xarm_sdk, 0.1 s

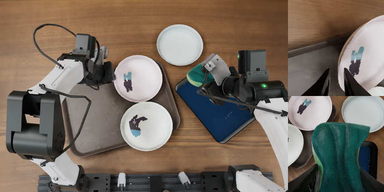R 299 -171 163, 41 40 -82, 68 -73 -2, 51. L 371 153 54, 19 -35 -92, 6 -93 36, 22. Camera 32 24 890, 30 1 -95, -2 -100 -1
right.set_servo_cartesian([299.3, -170.7, 163.2, -178.9, -34.6, 42.5])
right.set_gripper_position(459)
left.set_servo_cartesian([370.9, 153.1, 53.6, 158.3, -8.9, 7.0])
left.set_gripper_position(199)

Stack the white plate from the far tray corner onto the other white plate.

right.set_servo_cartesian([299.3, -170.6, 163.4, -179.0, -34.6, 42.4])
right.set_gripper_position(424)
left.set_servo_cartesian([365.0, 146.1, 35.6, 159.5, -6.2, 6.9])
left.set_gripper_position(102)
